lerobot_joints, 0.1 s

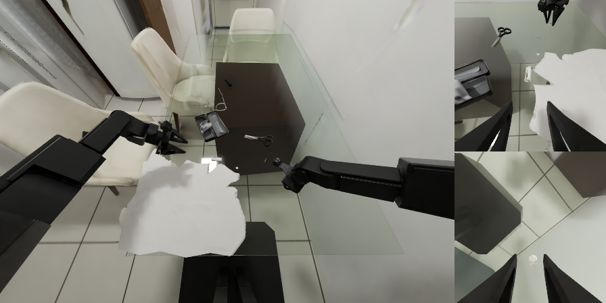R joints -41 48 92 -98 -55 -14 59, 406 -235 17, 0 0 -100, 72 -69 0, 35. L joints 36 -38 -38 63 -2 -79 19, 527 203 122, -3 -84 -54, -100 4 0, 44. Torso joints 20. Base. Camera 220 25 609, 51 0 -86, 1 -100 0
{"right_j1.pos": -40.5, "right_j2.pos": 48.0, "right_j3.pos": 91.7, "right_j4.pos": -98.2, "right_j5.pos": -55.4, "right_j6.pos": -14.3, "right_j7.pos": 58.7, "right_grip.pos": 35, "left_j1.pos": 35.8, "left_j2.pos": -37.6, "left_j3.pos": -37.9, "left_j4.pos": 62.8, "left_j5.pos": -2.1, "left_j6.pos": -78.9, "left_j7.pos": 19.0, "left_grip.pos": 44, "t1.pos": 20.0, "forward.pos": 0.0, "left.pos": 0.0, "turn_left.pos": 0.0}

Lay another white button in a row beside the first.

{"right_j1.pos": -40.5, "right_j2.pos": 48.0, "right_j3.pos": 91.8, "right_j4.pos": -98.0, "right_j5.pos": -55.4, "right_j6.pos": -14.2, "right_j7.pos": 58.6, "right_grip.pos": 35, "left_j1.pos": 35.8, "left_j2.pos": -37.6, "left_j3.pos": -37.9, "left_j4.pos": 62.8, "left_j5.pos": -2.1, "left_j6.pos": -78.9, "left_j7.pos": 19.0, "left_grip.pos": 44, "t1.pos": 20.0, "forward.pos": 0.0, "left.pos": 0.0, "turn_left.pos": 0.0}
